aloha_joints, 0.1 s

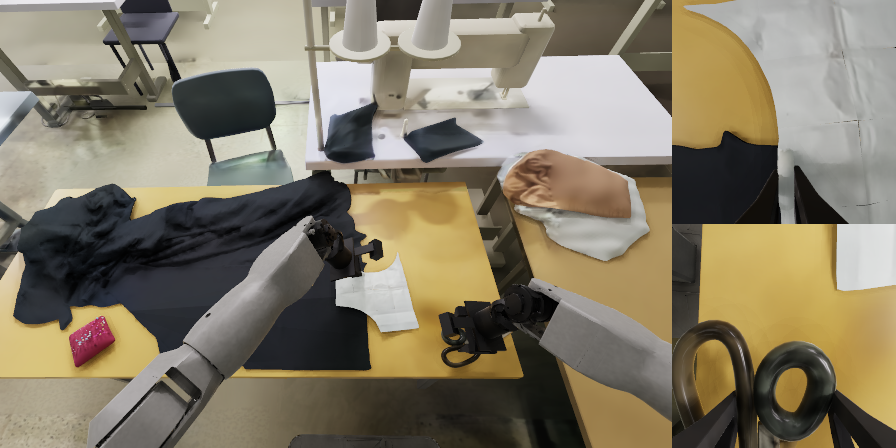R joints -11 -57 51 107 11 -26 55, 366 -200 56, -3 34 -94, 100 9 0, 53. L joints 21 22 -42 -78 -24 26 65, 536 28 34, 0 -45 -89, -100 -4 2, 9. Torso joints -227. Base. Head 0 58. Camera 158 58 834, 55 3 -83, 1 -100 -3
[0.362, 0.391, -0.730, -1.364, -0.427, 0.455, 1.139, 0.10, -0.189, -0.988, 0.883, 1.860, 0.186, -0.448, 0.962, 0.59, -0.227, 0.000, 0.000, 0.000, 0.000, 1.011]

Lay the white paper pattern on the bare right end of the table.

[0.417, 0.297, -0.772, -1.278, -0.448, 0.467, 1.126, 0.00, -0.189, -0.988, 0.883, 1.860, 0.186, -0.448, 0.962, 0.13, -0.227, 0.000, 0.000, -0.001, 0.000, 1.011]
